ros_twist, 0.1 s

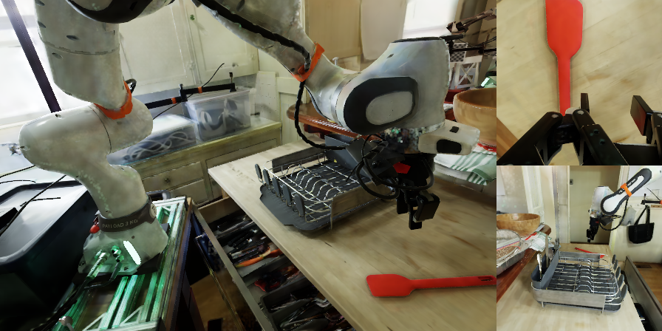R 635 -156 143, 12 -1 -99, 15 99 1, 44. Camera 293 -541 503, 4 90 -43, 99 -10 -12

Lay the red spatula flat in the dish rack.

twist: {linear: {x: 0.015, y: -0.080, z: -0.084}, angular: {x: 0.01, y: 0.17, z: 0.01}}
gripper: {position: 0.044}
